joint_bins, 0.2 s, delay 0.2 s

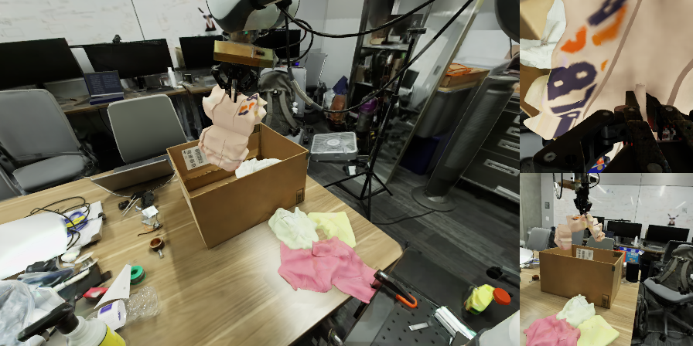R joints -7 19 9 -81 -3 121 33, 749 4 487, 34 3 -94, 49 85 21, 9. Camera 177 342 677, 65 -48 -59, -63 -78 -6

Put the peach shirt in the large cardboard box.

130 142 128 129 126 135 129 1
